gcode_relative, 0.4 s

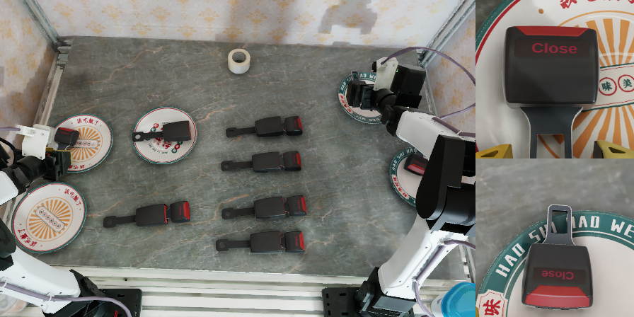R 538 -369 80, 78 3 -63, 4 -100 0, 75. L 367 457 32, 71 -13 -69, -18 -98 0, 39. Camera 3 8 839, 40 -2 -92, -1 -100 2

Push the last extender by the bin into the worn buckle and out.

T1 G91 G1 X-0.1 Y0.0 Z-0.7 A0.0 B0.1 C0.0 S74.5
T2 G91 G1 X-9.0 Y-12.6 Z24.5 A-1.7 B0.9 C-3.7 S39.9
